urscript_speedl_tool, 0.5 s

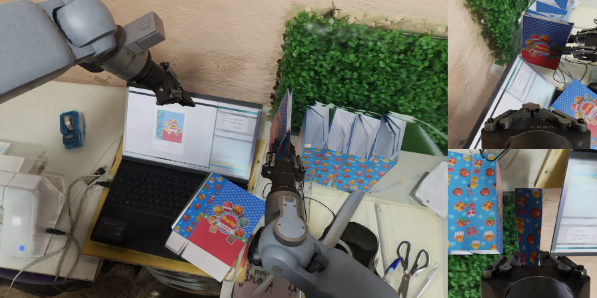R 139 736 434, 10 34 94, -99 -2 12, 29. L -69 637 470, 49 86 14, 19 5 -98, 0. Camera 930, 0 87 49, 100 0 0

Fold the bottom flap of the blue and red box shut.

speedl(in_tool([0.128, -0.008, 0.058, 0.00, 0.00, 0.00]), a=5) # right
rq_move(255) # right
speedl(in_tool([0.000, 0.000, 0.000, 0.00, 0.00, 0.00]), a=5) # left
rq_move(255) # left
